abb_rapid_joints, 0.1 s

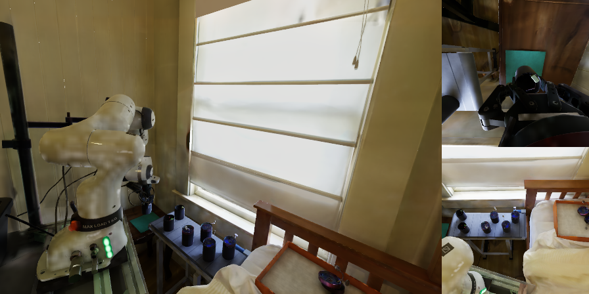R joints 66 65 -2 -98 -1 161 51, 261 543 -136, 1 -2 -100, -28 96 -2, 62. Camera -13 -613 556, 59 78 -22, 81 -58 7
MoveAbsJ [65.7,64.8,-2.0,-97.5,-0.7,160.6,50.7], vmax, fine, tool0;
g_MoveTo 61.9;

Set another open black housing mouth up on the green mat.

MoveAbsJ [64.6,74.0,-1.2,-87.2,0.0,160.0,50.8], vmax, fine, tool0;
g_MoveTo 21.5;
